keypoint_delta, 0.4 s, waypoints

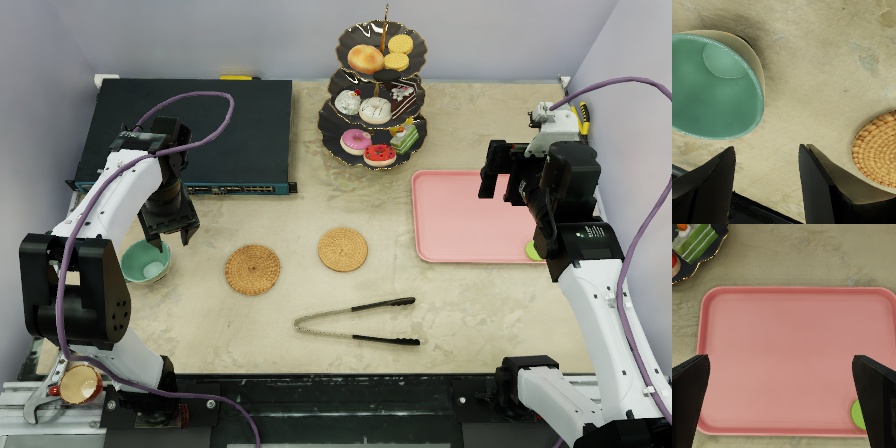R 306 714 483, 0 44 90, 100 0 0, 87. L -292 851 420, -25 97 6, 88 20 44, 37. Camera 954, 1 88 47, 100 -1 0

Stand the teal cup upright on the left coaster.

R500500500495499500504499500 L487545497495499498503500502
